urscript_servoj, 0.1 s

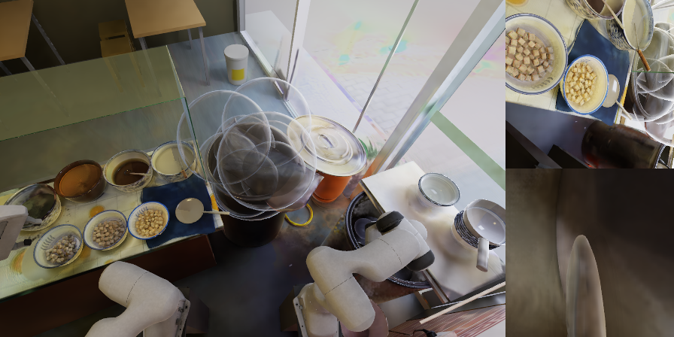R joints -63 83 7 -93 40 147 -32, 289 -624 -295, 24 53 -81, -31 -75 -58, 12. L joints 156 85 -116 -122 28 76 25, 160 654 412, 33 -58 -74, 47 -58 67, 76. Camera -154 -25 1219, 56 -2 -83, -2 -100 1
servoj([-1.0996, 1.4528, 0.1236, -1.6204, 0.7055, 2.5609, -0.5653]) # right
rq_move(214) # right
servoj([2.7309, 1.4851, -2.0189, -2.1248, 0.4809, 1.3190, 0.4425]) # left
rq_move(5) # left

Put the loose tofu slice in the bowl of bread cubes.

servoj([-1.1522, 1.3756, 0.1622, -1.7325, 0.7524, 2.6187, -0.5910]) # right
rq_move(209) # right
rq_move(0) # left
